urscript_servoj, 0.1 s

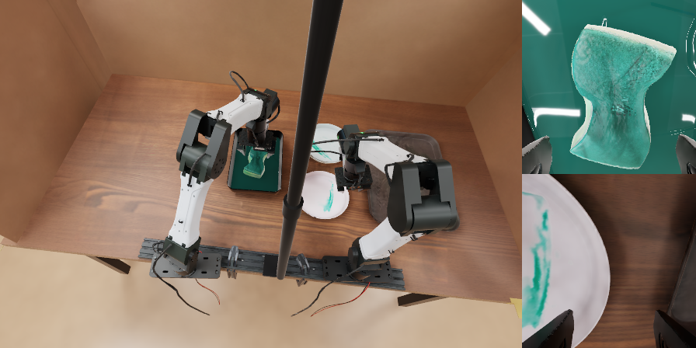R joints 6 90 53 -55 13 6, 246 -258 74, 0 -22 -98, 2 -98 22, 50. L joints -28 126 103 -67 -1 -21, 377 55 75, -1 0 -100, -12 -99 0, 78. Camera -185 49 870, 52 -1 -86, 2 -100 2
servoj([0.1116, 1.5651, 0.9298, -0.9640, 0.2281, 0.0963]) # right
rq_move(121) # right
servoj([-0.4814, 2.2013, 1.7932, -1.1759, -0.0121, -0.3627]) # left
rq_move(44) # left

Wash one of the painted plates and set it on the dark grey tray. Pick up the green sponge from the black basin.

servoj([0.1096, 1.5741, 0.9035, -0.9568, 0.2222, 0.2253]) # right
servoj([-0.4891, 2.2388, 1.7553, -1.1053, -0.0203, -0.3615]) # left
rq_move(47) # left
